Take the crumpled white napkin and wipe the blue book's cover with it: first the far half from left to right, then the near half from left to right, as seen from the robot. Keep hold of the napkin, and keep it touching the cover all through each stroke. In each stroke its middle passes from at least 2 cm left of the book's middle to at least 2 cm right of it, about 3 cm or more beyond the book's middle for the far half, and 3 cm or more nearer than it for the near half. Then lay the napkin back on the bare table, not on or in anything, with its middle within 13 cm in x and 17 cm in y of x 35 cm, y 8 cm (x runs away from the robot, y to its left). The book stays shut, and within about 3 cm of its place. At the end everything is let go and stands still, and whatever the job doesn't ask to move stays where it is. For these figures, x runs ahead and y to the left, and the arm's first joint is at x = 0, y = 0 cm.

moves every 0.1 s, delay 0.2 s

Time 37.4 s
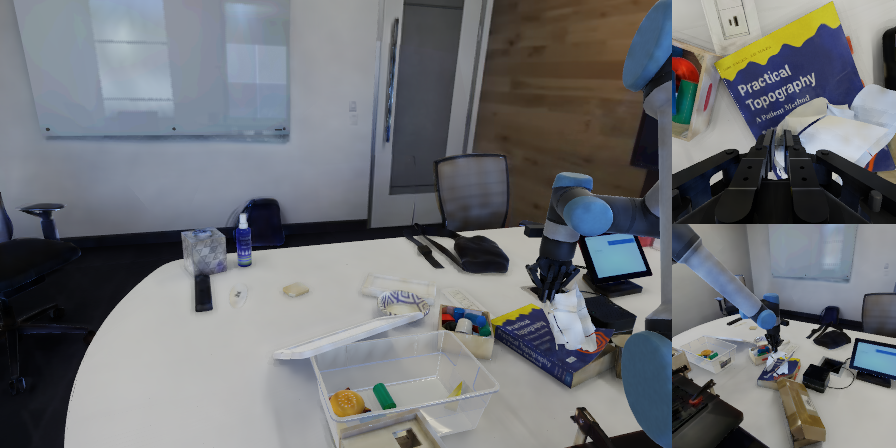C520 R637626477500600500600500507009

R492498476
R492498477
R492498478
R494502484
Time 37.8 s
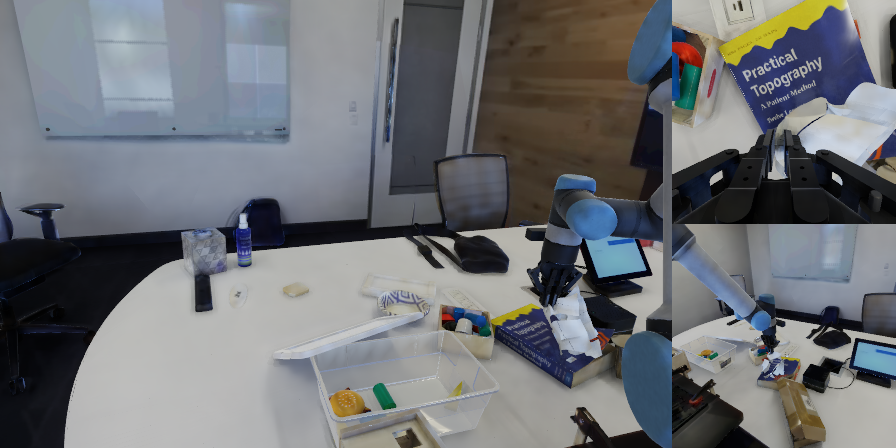C520 R636626471500600500600500507009

R496506489
R497509493
R498510496
R499512497
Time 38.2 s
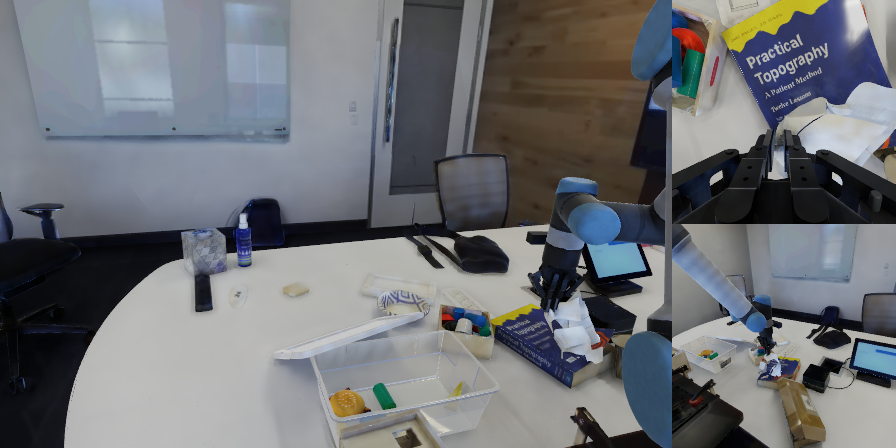C520 R634627467500600500600500507009

R499512498
R500512498
R500511498
R500510498
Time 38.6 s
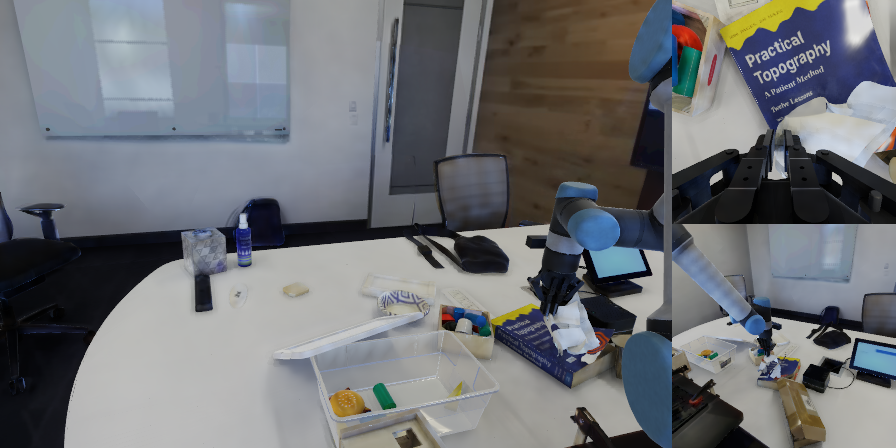C520 R634629467500600500600500507009

R500509498
R500509498
R500508499
R500507499
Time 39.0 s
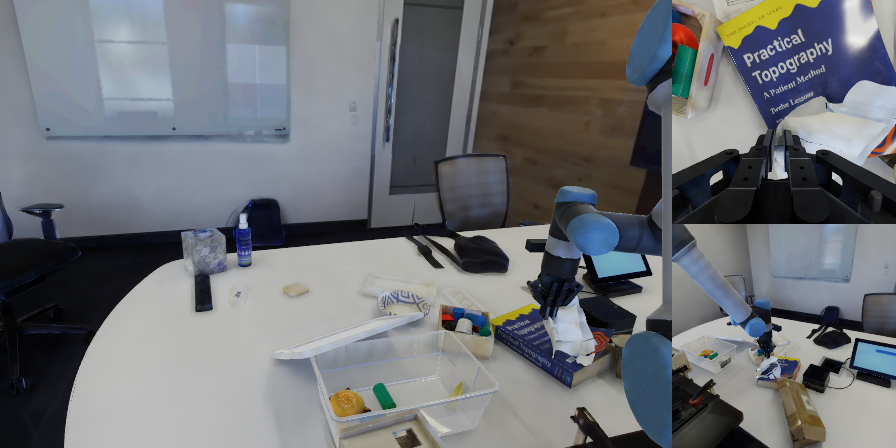C520 R634631467500600500600500507009

R500506499
R500506499
R500505498
R500505498
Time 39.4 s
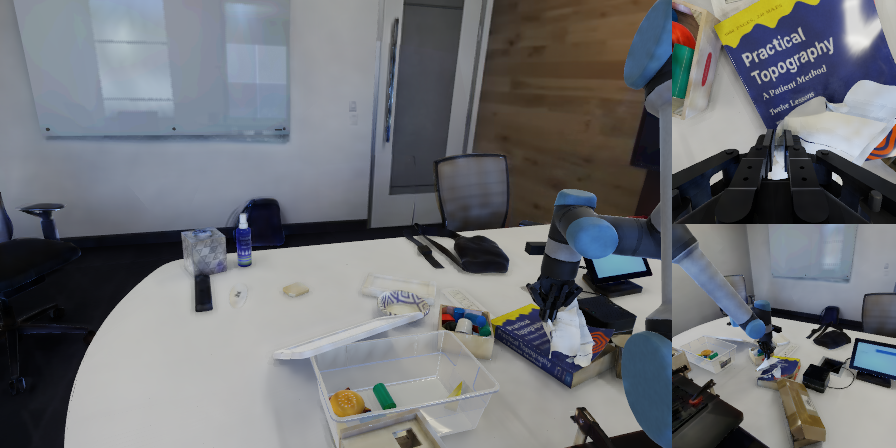C520 R634633467500600500600500507009

R500505498
R500505498
R500505499
R500506498
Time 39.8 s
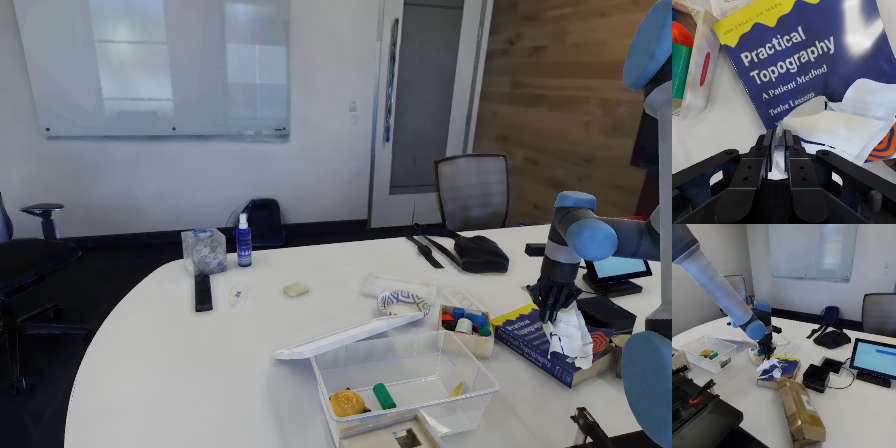C520 R634634467500600500600500507009

R500506498
R500506498
R501506497
R501506497
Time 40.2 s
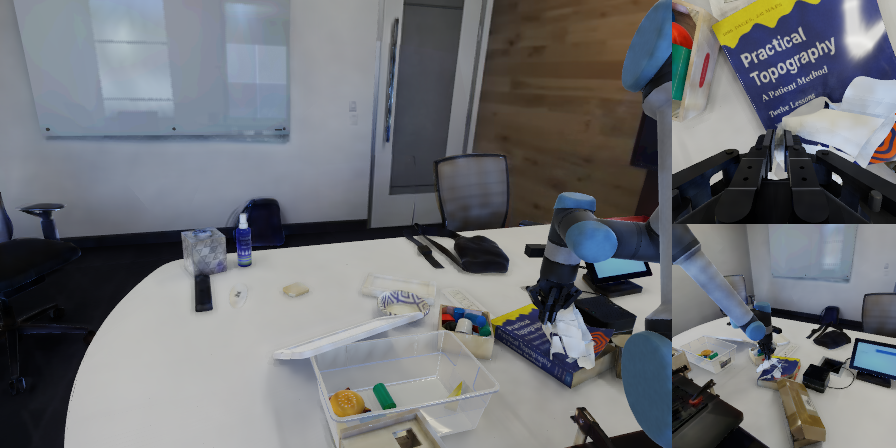C520 R634635467500600501600500507009

R501505497
R501504497
R500504496
R500503496
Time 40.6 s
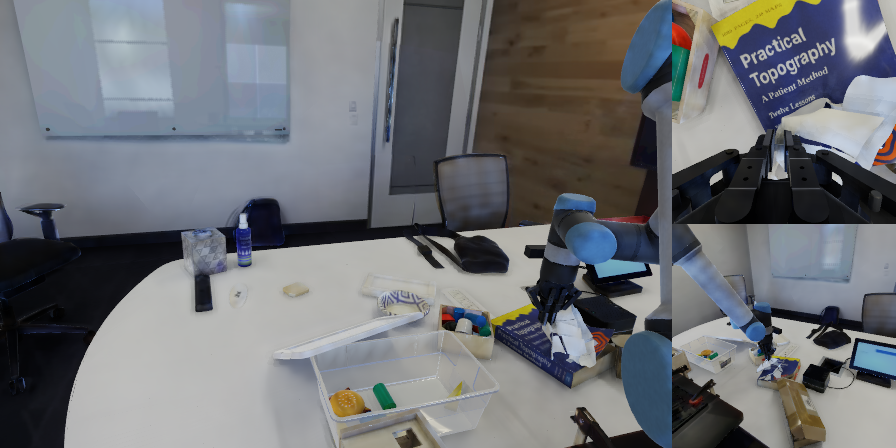C520 R634635467500600501600500507009

R500503496
R500503496
R500503496
R500503496
R500503496
R500503496
R500503496
R500503496
R500503496
R500501496
R500499496
R500497496
R499495497
R499493497
R499491498
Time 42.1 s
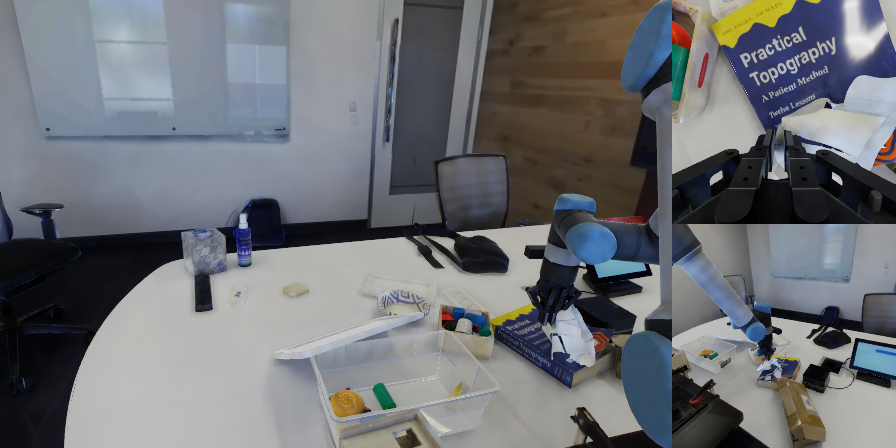C520 R634635467500600501600500507009

R499490498
R499489499
R499491499
R499493500
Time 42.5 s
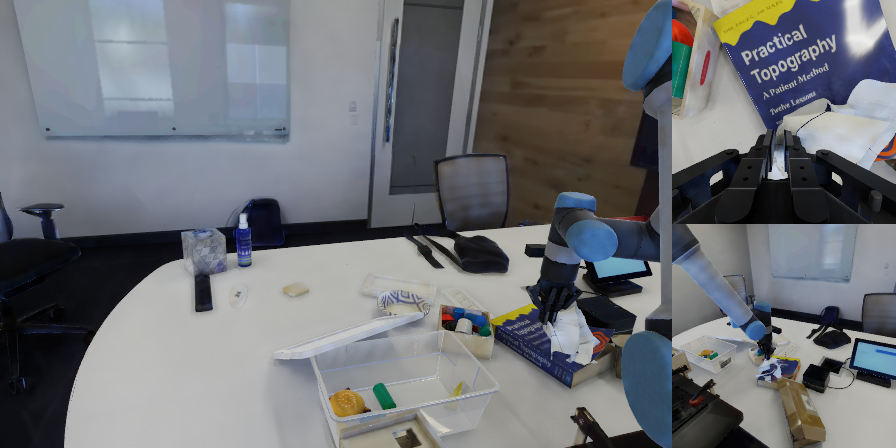C520 R634634466500600500600500507009

R499495500
R499496500
R499496500
R499496500
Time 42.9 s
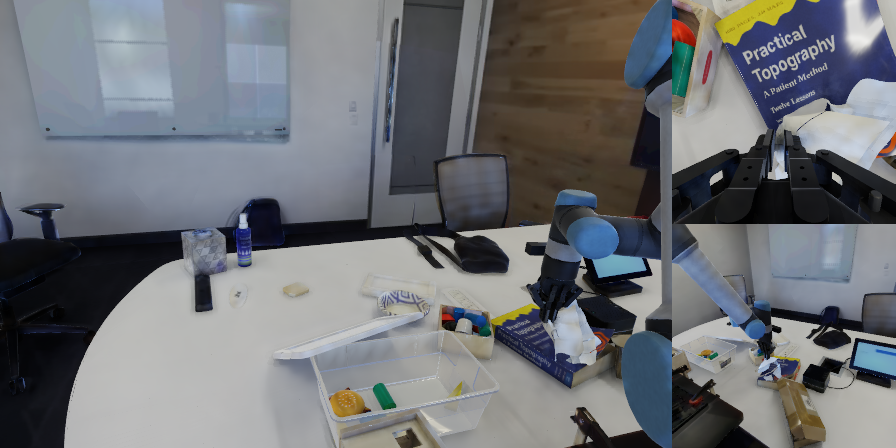C520 R634633466500600500600500507009

R500497500
R500498500
hold
hold
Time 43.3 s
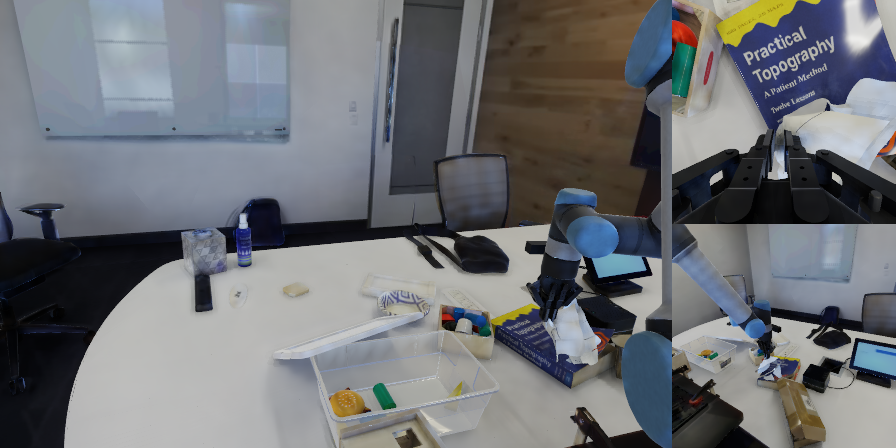C520 R634632466500600500600500507009

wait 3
R497500500
R494499500
R492498500
R490498499
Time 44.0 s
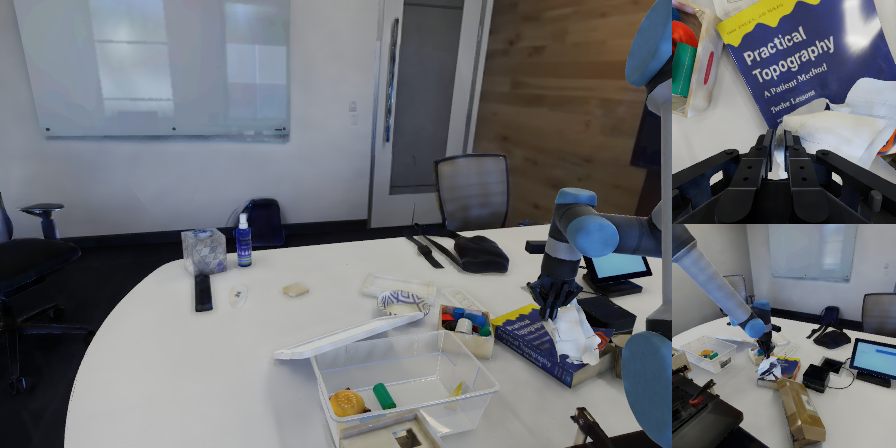C520 R634632466500600500600500507009

R490497500
R491497500
R493498500
R494499500
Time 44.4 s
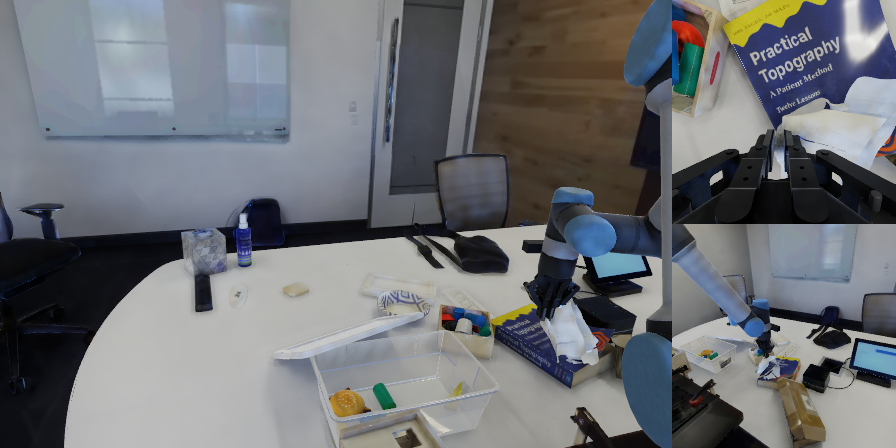C520 R632631466500600500600500507009

R494500500
R494501500
R494501500
R495502500
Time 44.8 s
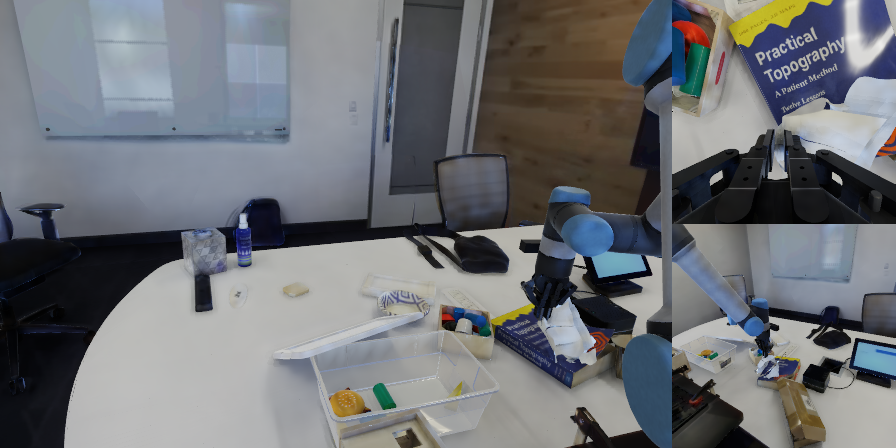C520 R630631466500600500600500507009

R495502500
R496502500
R496503500
R496503500
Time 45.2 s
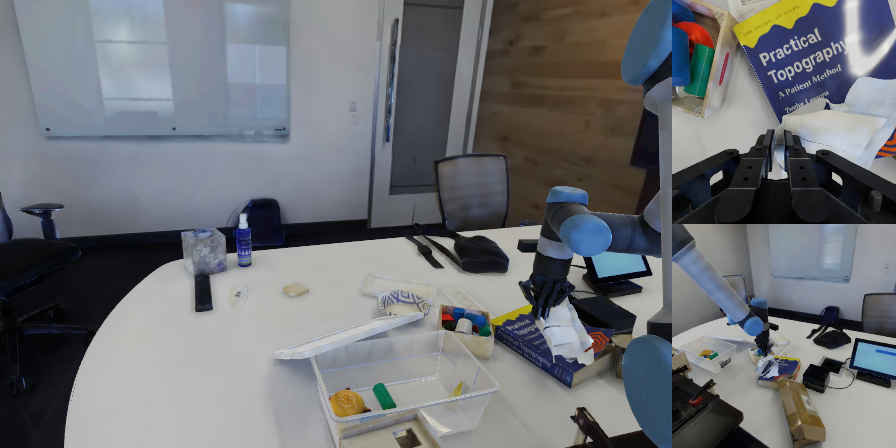C520 R629631466500600501600500507009

R497503500
R497504500
R498505500
R499506500
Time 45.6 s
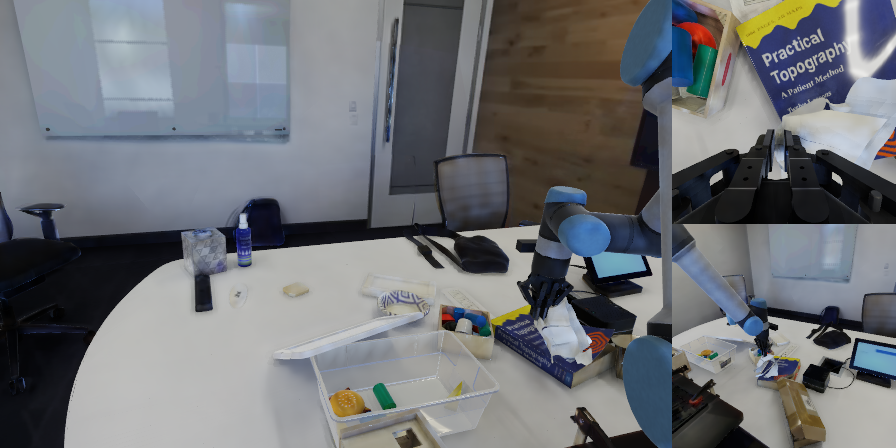C520 R628631466500600501600500507009

R499506500
R500507500
R500507500
R500506499
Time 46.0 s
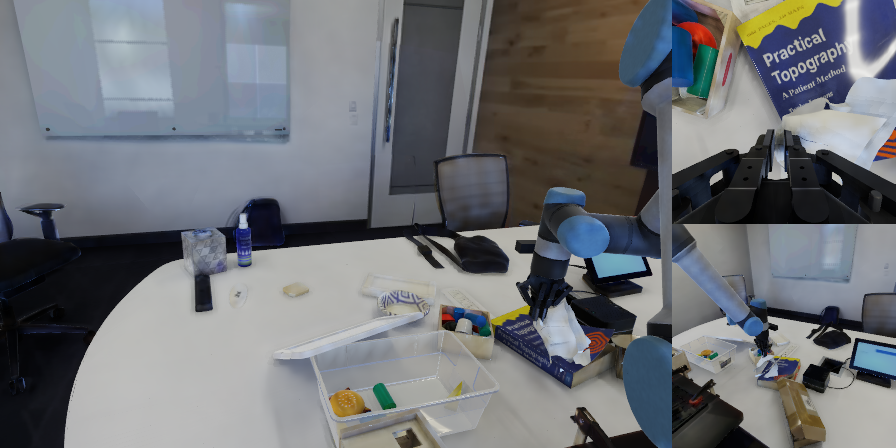C520 R628632466500600501600500507009

R500505499
R500504499
R500503499
R500503499
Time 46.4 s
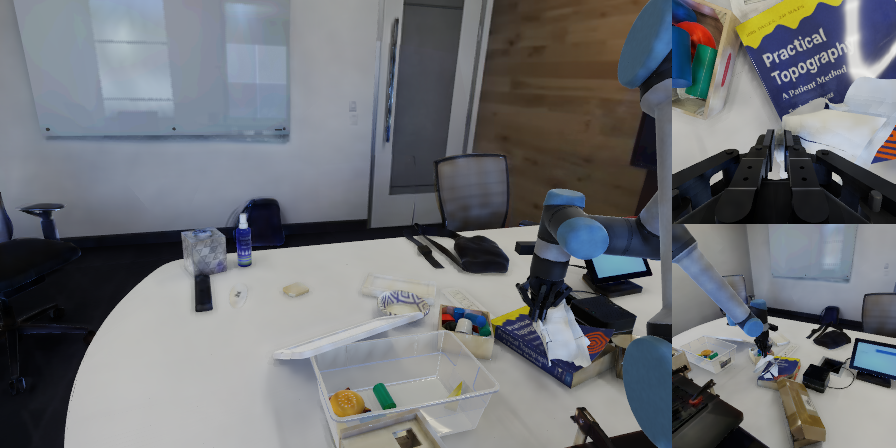C520 R628633466500600501600500507009

R500503499
R500502500
hold
hold
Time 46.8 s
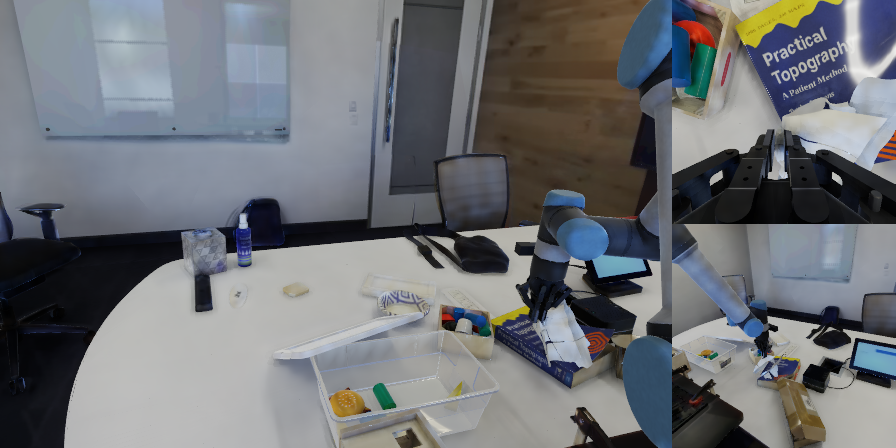C520 R628633466500600500600500507009

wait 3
R505499503
R511499505
R516499507
R520500508
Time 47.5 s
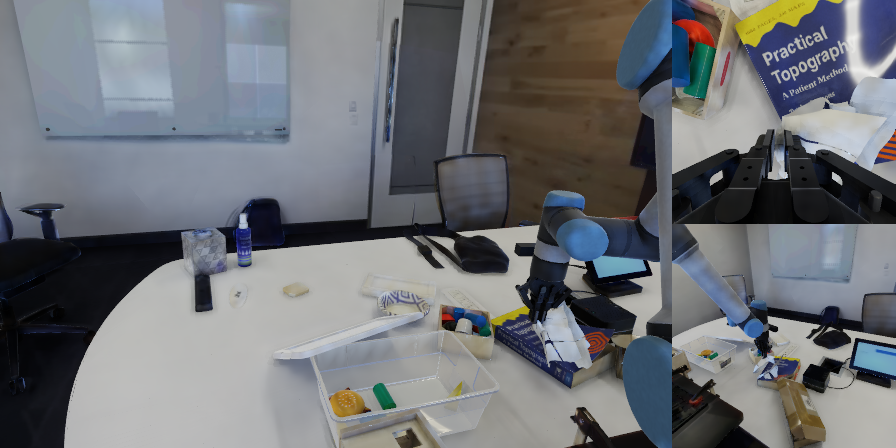C520 R628634466500600500600500507009

R522500509
R523500510
R523500510
R523500510
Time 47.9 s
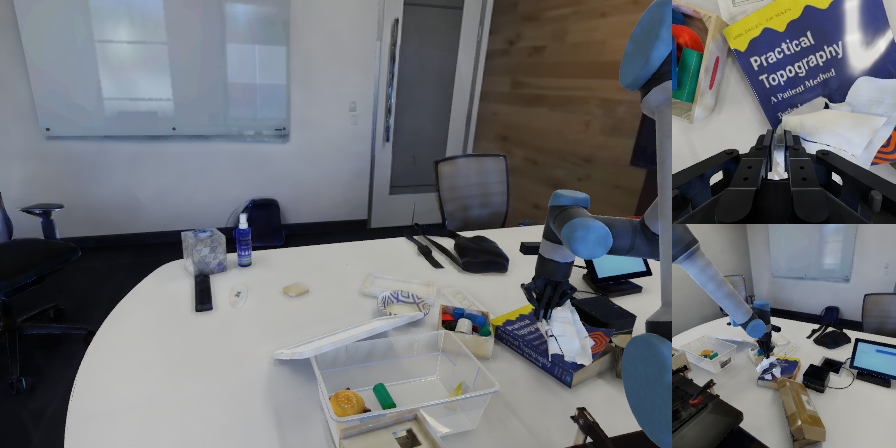C520 R632633468500600500600500507009

R519500508
R518500507
R517500507
R516500506
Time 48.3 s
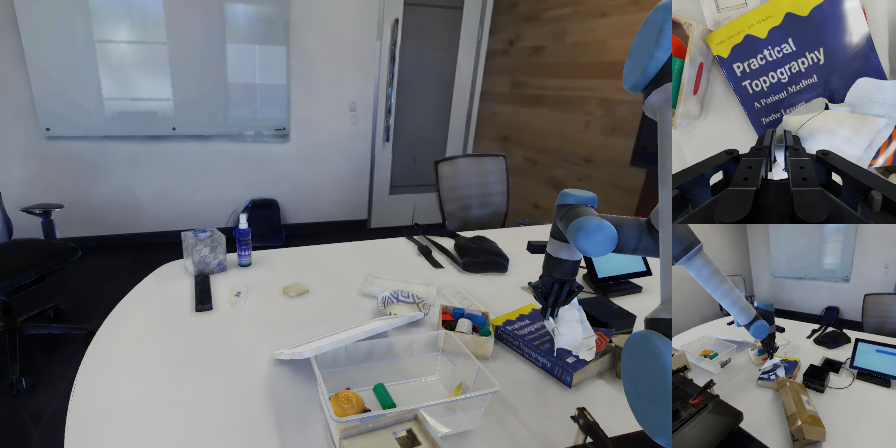C520 R637633470500600500600500507009

R516500506
R515500506
R514500506
R513500505
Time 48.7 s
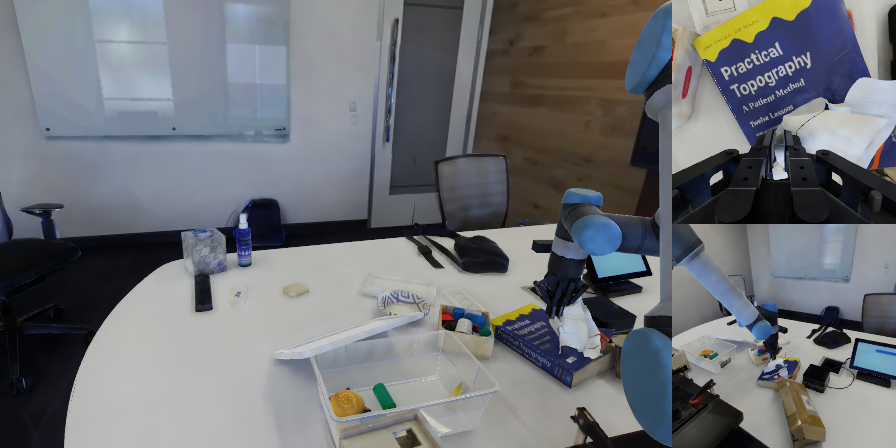C520 R641633472500600500600500507009

R511500505
R510500504
R509500504
R509500503
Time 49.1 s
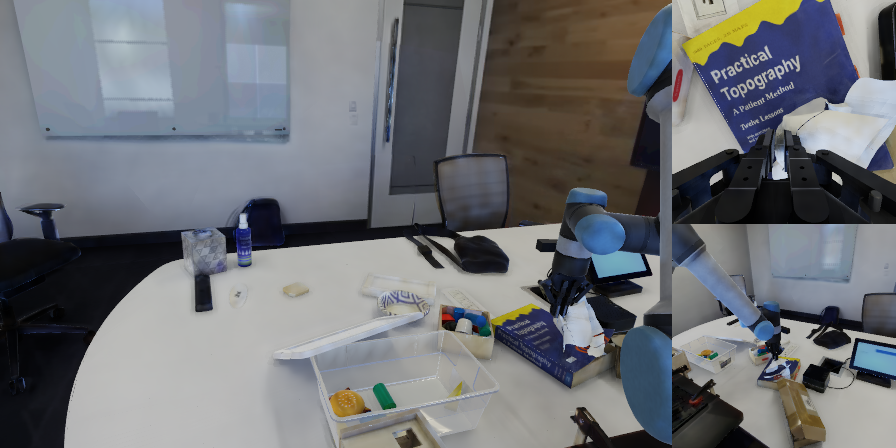C520 R644633473500600500600500507009

R508500503
R507500502
R506501502
R506501502
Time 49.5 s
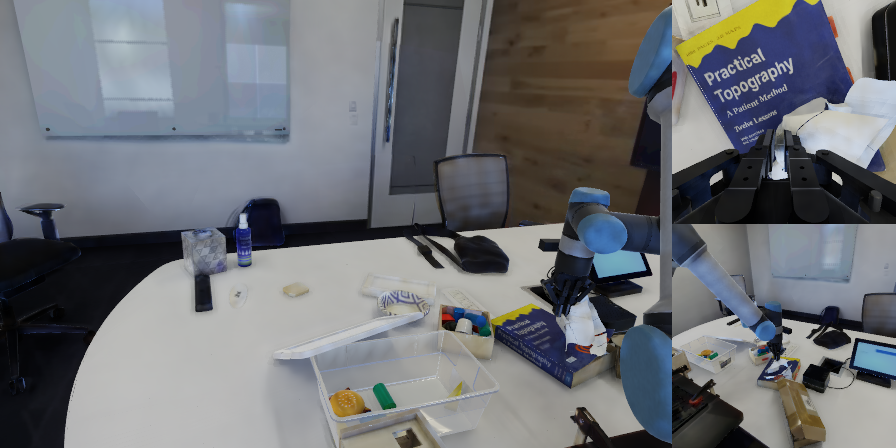C520 R646633474500600500600500507009

R505501502
R505500502
R505500502
R504500502
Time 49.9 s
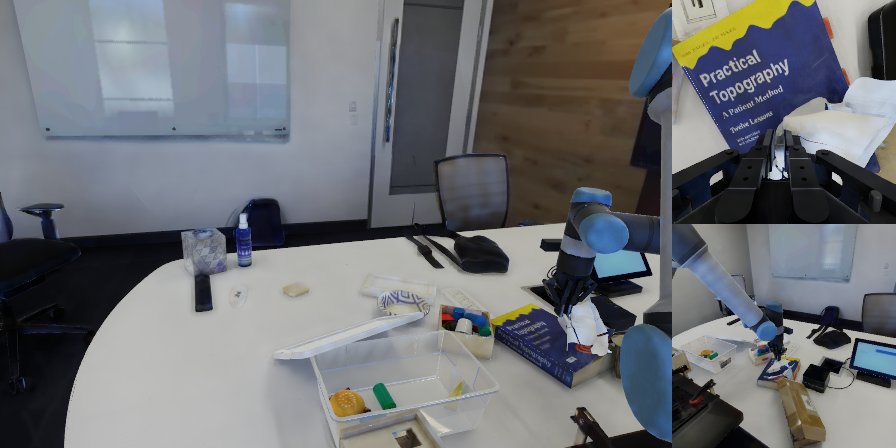C520 R648633474500600500600500507009

R504500501
R504500501
R504500501
R504500501
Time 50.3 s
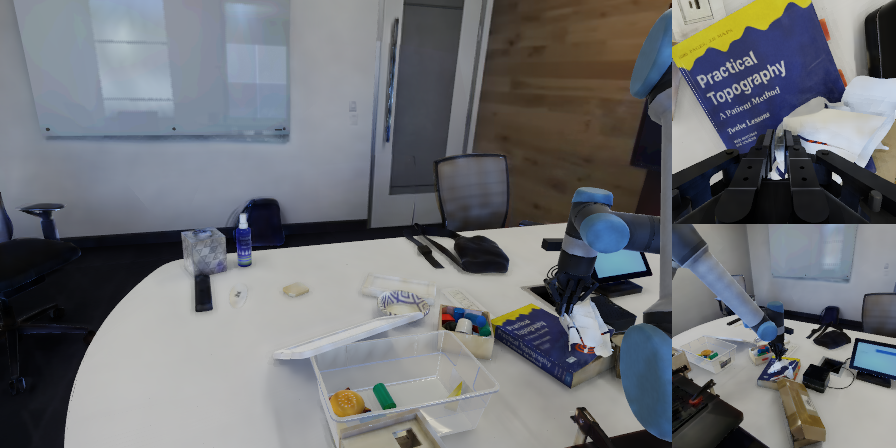C520 R649633475500600500600500507009

R505500502
R505501502
R504501501
R503501501
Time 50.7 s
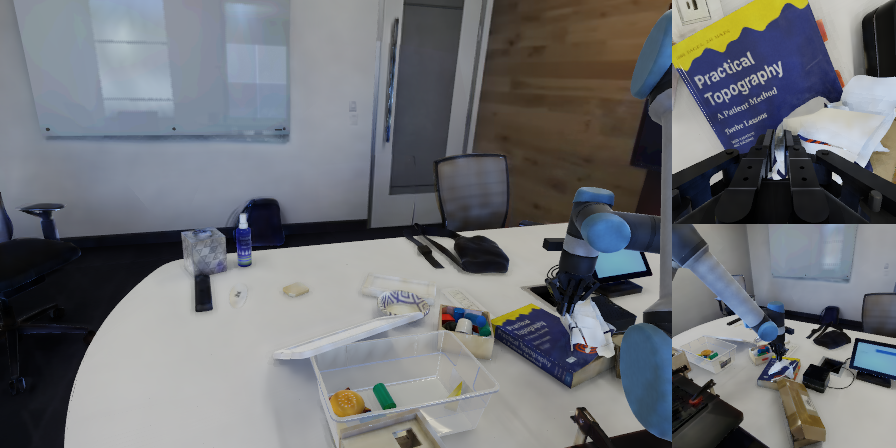C520 R650633475500600500600500507009

hold
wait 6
R498495497
R496489496
R494484494
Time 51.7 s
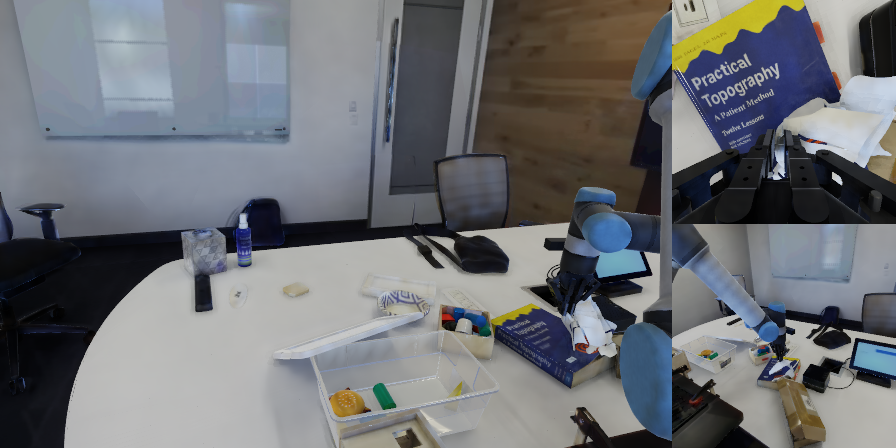C520 R650633476500600501600500507009

R493479493
R492477493
R491475493
R491474493
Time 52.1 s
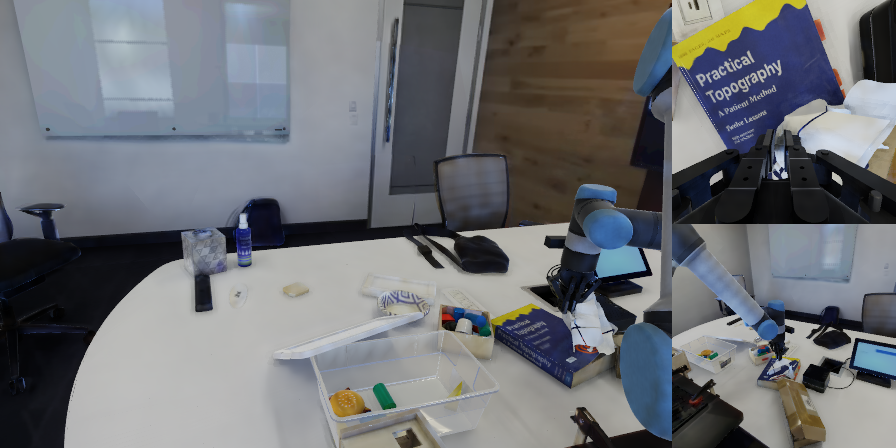C520 R650631474500600500600500507009

R491474493
R493480495
R494485496
R496490498
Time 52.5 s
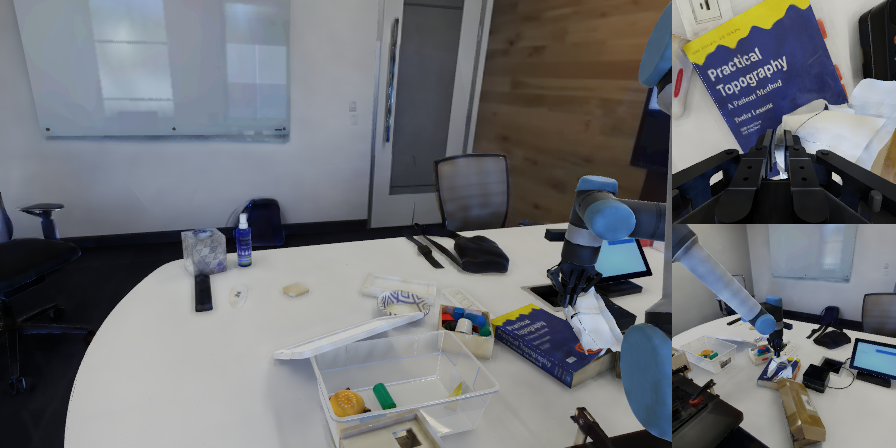C520 R648626473500600500600500507009

R497494499
R498495499
R498496499
R498497500
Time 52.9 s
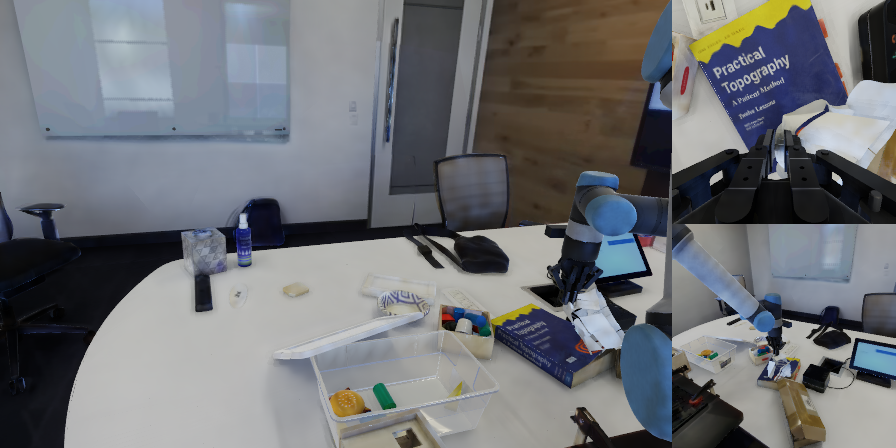C520 R647623472500600500600500507009

R498498500
hold
hold
hold
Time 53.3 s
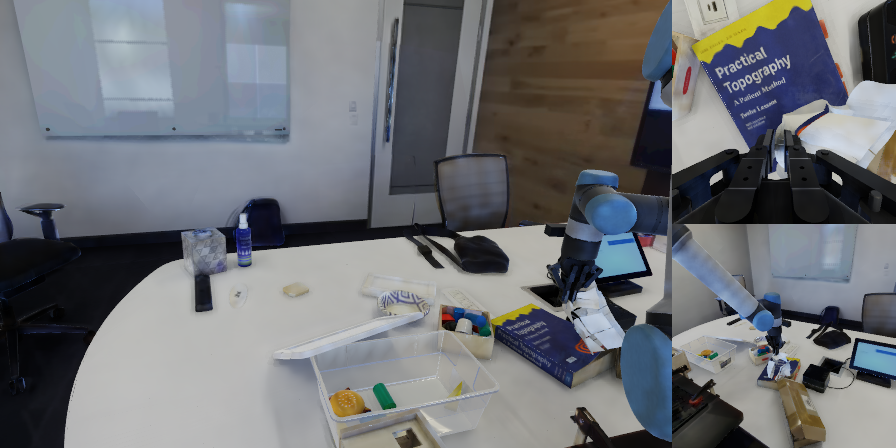C520 R647623472500600500600500507009

R494502495499496500491
R476507479499488500491
R450513455500475500491
R424518425500461500491
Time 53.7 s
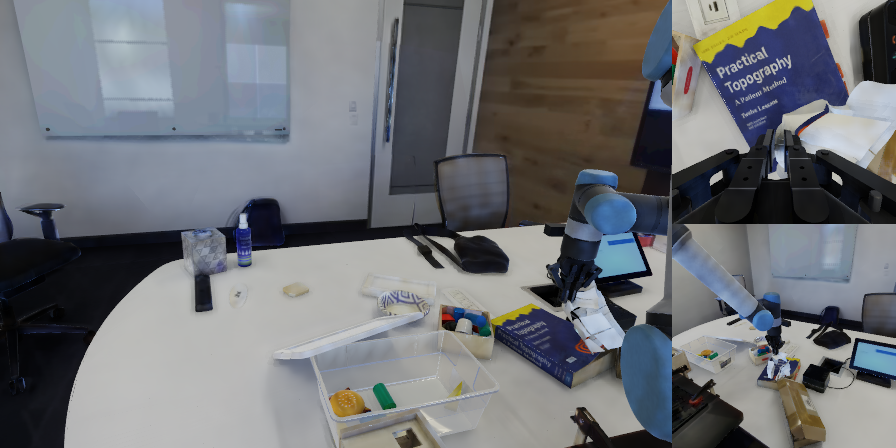C520 R646623472500600500600500508009

R405522396500449500491
R422518411500457500491
R420518393500451500491
R424517381500449500491
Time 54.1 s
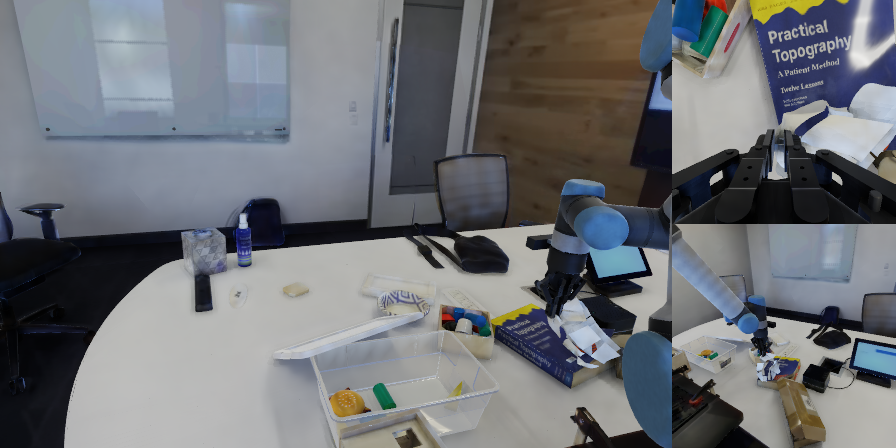C520 R630626457500600500594500535009

R442513403500459500491
R446511396500458500491
R456509402500461500491
R466507417500467500491
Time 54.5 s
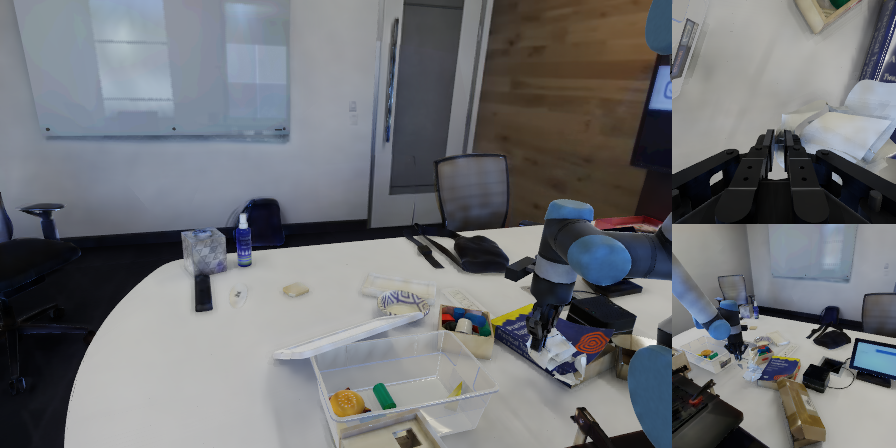C520 R612630432500600500573500568009

R477505440500476500491
R487503463500485500491
R493501481500492500491
R497500491500496500491
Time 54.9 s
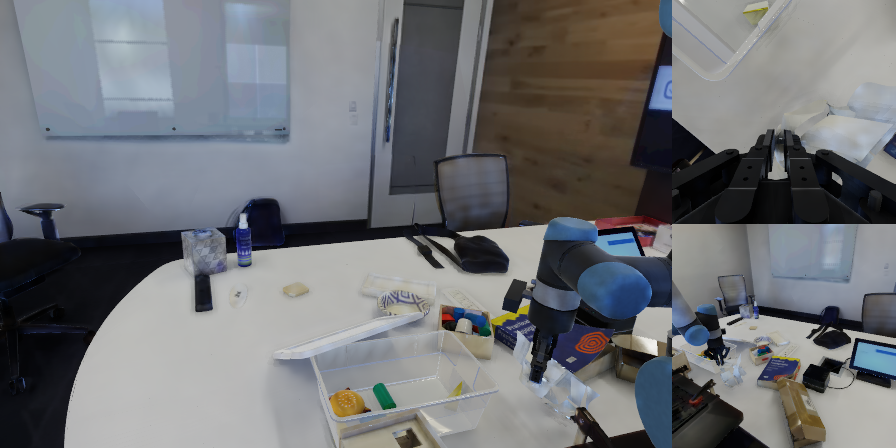C520 R602632412500600500552500585009

R499500497
hold
R501500503
R501500504
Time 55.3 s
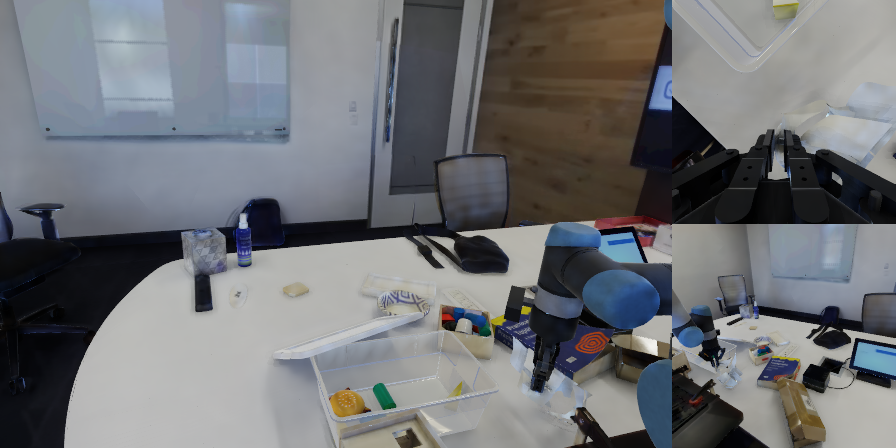C520 R601632407500600500547500588009

R501500504
R501500503
R501500502
hold
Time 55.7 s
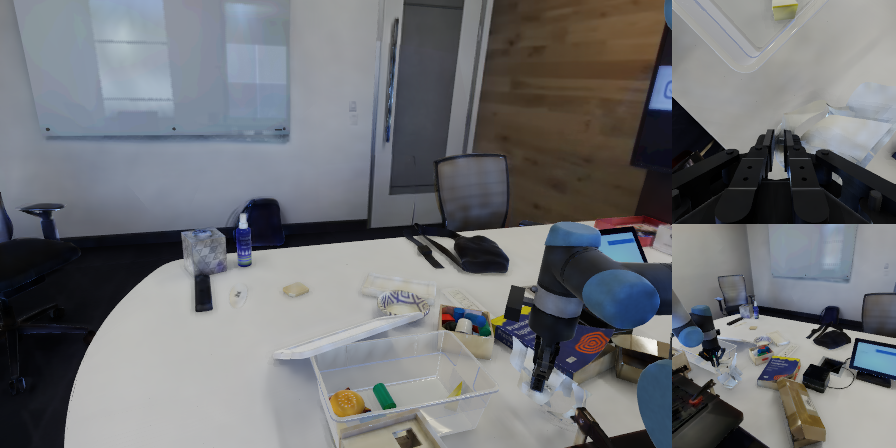C520 R601632408500600500547500588009

hold
hold
hold
hold
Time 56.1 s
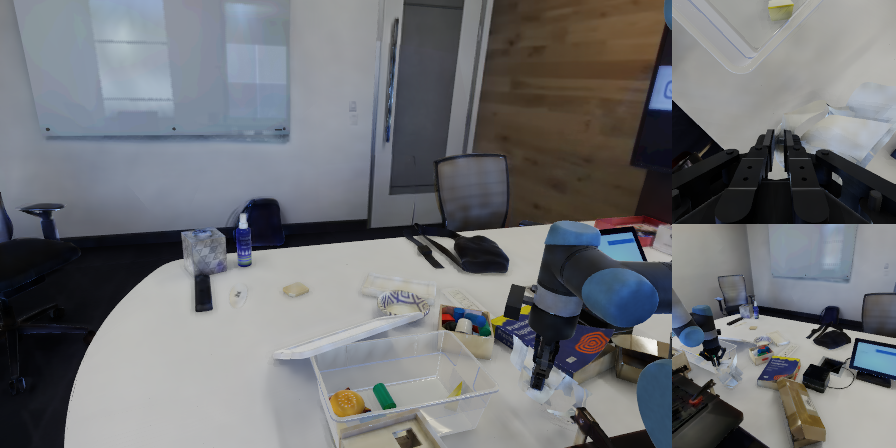C520 R601632408500600500548500588009

R499506499
R499510499
R498514499
R498516499
R498516499
R498515499
R498514499
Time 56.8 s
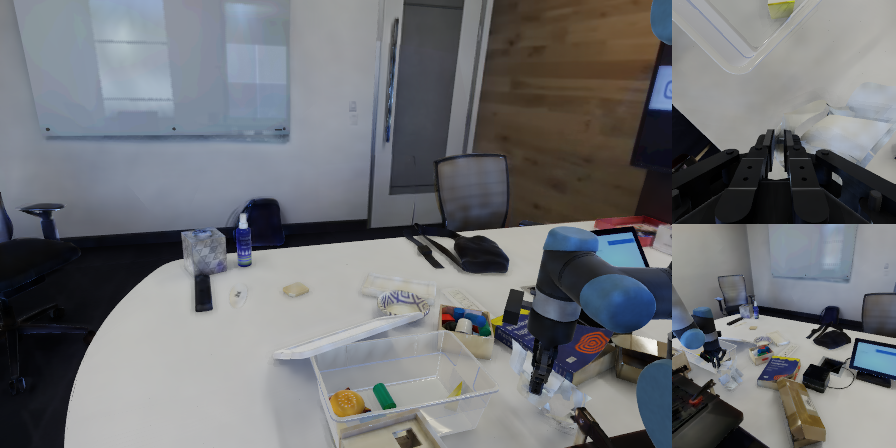C520 R601635408500600500548500588009

R498513498
R498512498
R498510498
R498509499
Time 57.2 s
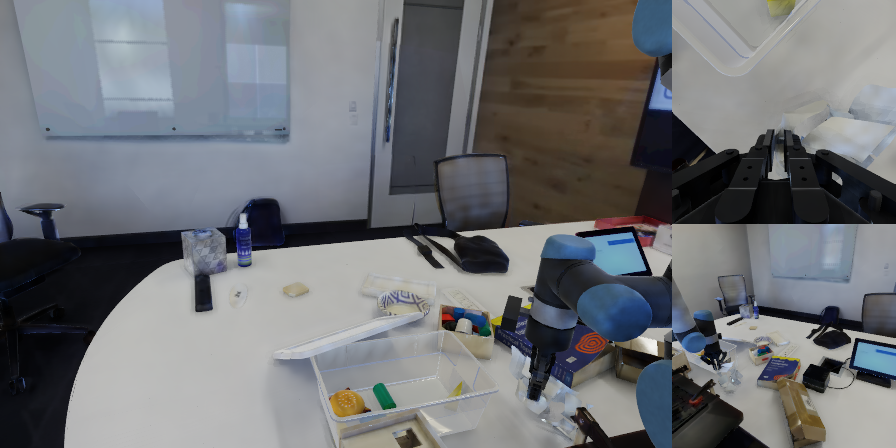C520 R601639408500600500548500588009

R498507499
R498506499
R498506499
R498506499
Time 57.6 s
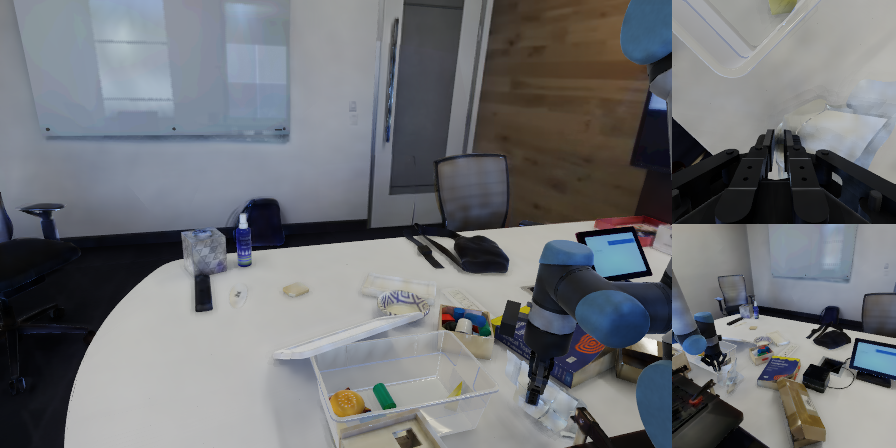C520 R600641408500600499548500588009

R499505500
R499505500
R499504500
R499504500
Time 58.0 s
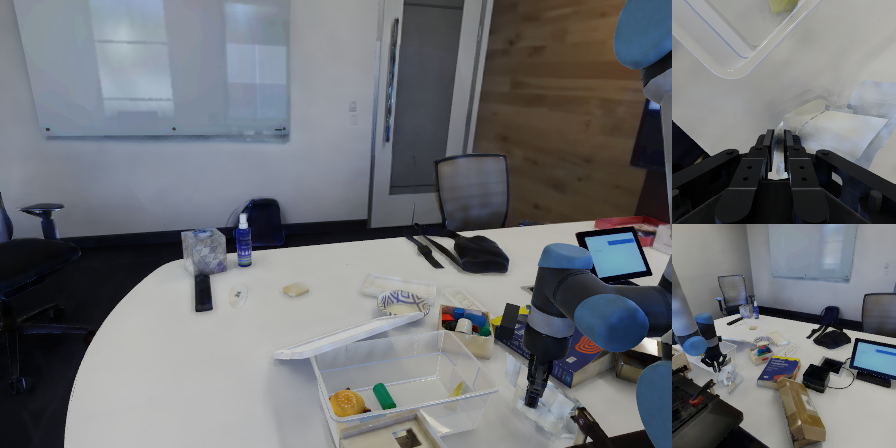C520 R600642408500600499548500588009

R499504500
R498504500
R498504500
R498504500
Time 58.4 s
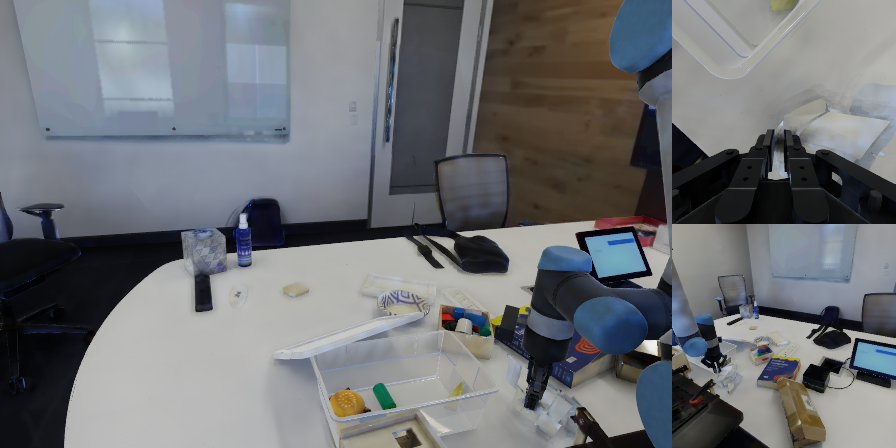C520 R600643408500600499548501588009

R499504501
R499504501
R499504501
R499503501
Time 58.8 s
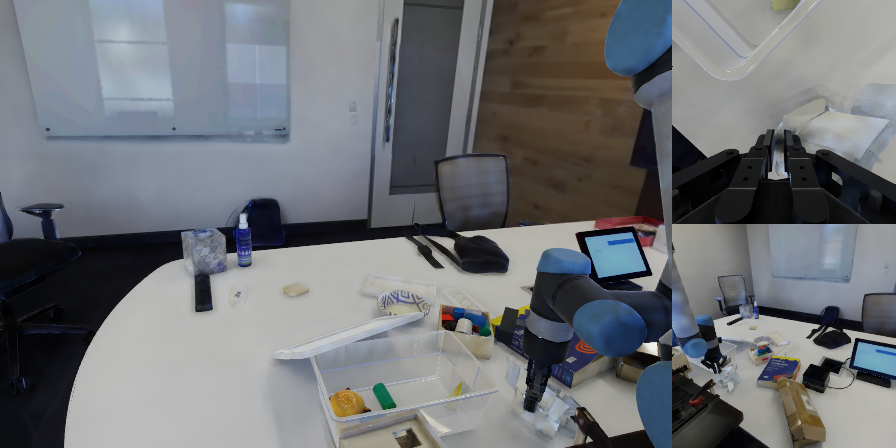C520 R600644408500600499548501588009

R499502500
hold
hold
hold
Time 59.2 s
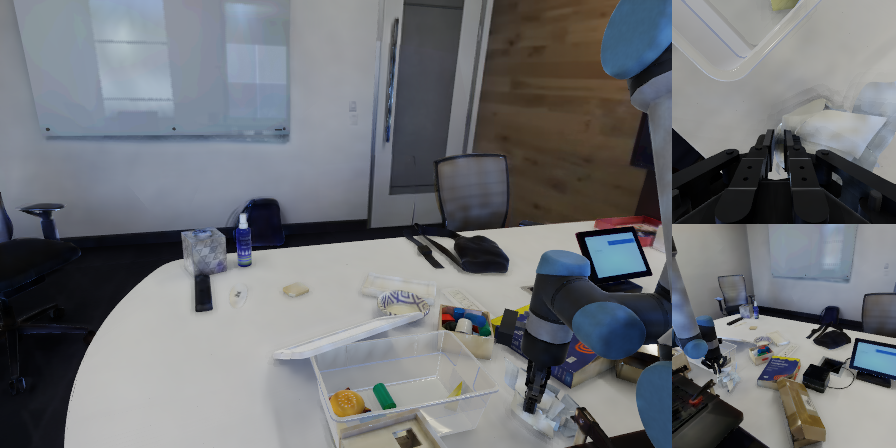C520 R600645408500600499548500588009

hold
hold
hold
hold
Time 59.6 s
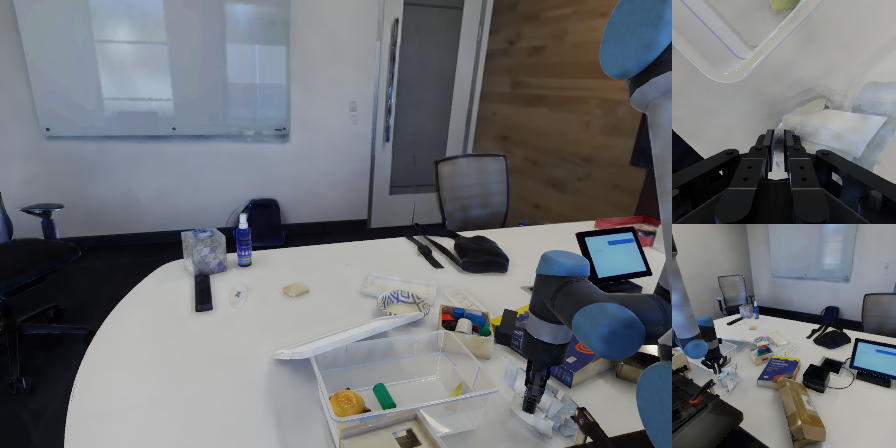C520 R600645408500600500547500588009

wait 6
R500500501500500500540
R500500501500500500540
R500500501500500500540
R500500501500500500540
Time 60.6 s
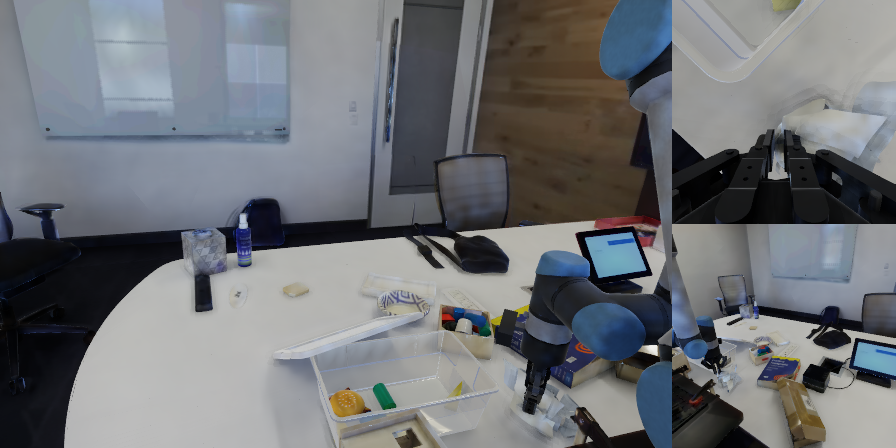C520 R600645408500600500547500588009

R500500501501500500540
R500500501501500500528
R500500501501500500515
R500500500500500500514
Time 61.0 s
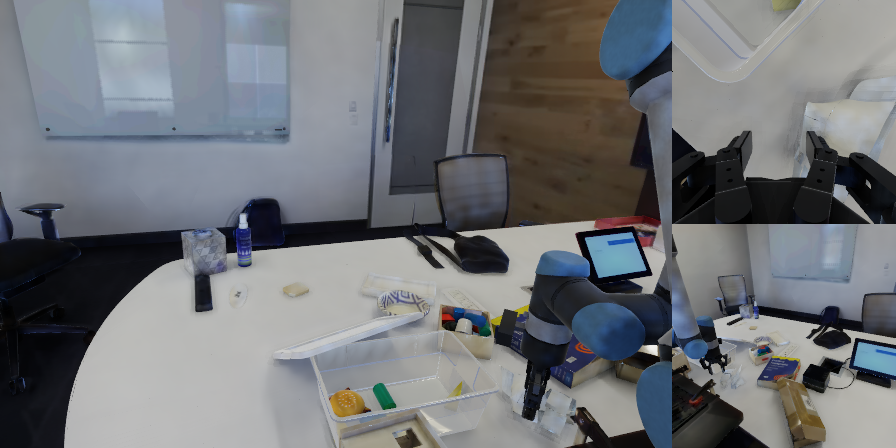C520 R600645408500600500547500588049

hold
hold
hold
hold
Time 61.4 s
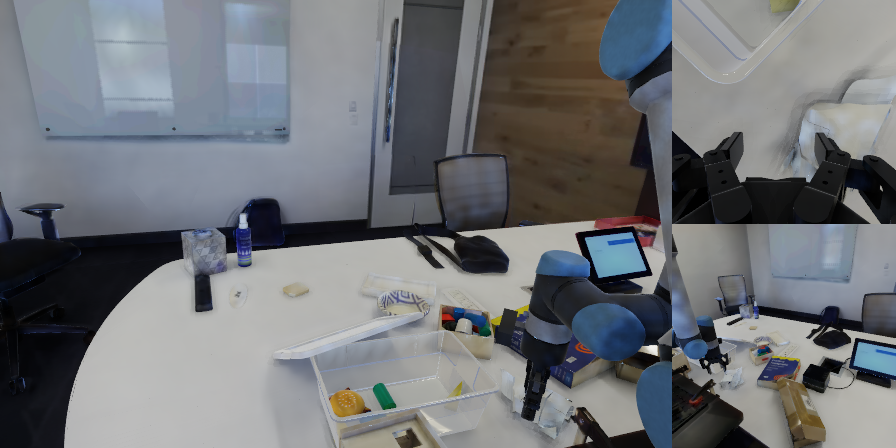C520 R600645408500600500547500588064

hold
hold
hold
hold
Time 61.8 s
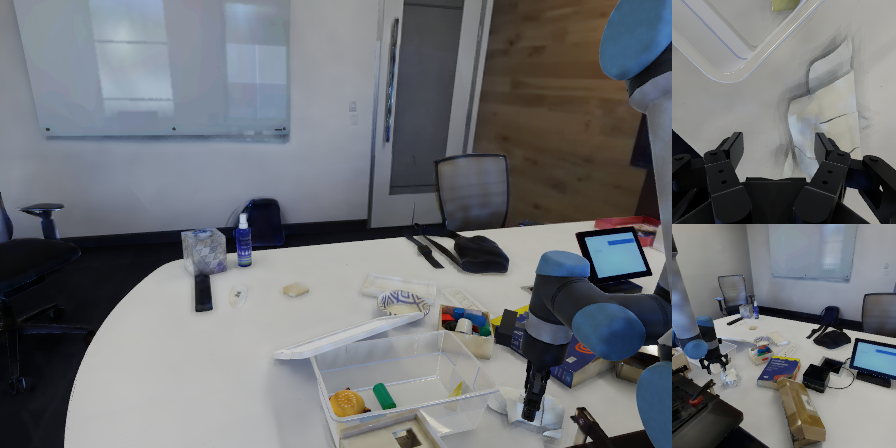C520 R600645408500600500547500588064

R500494501
R500488501
R500482501
R500478501
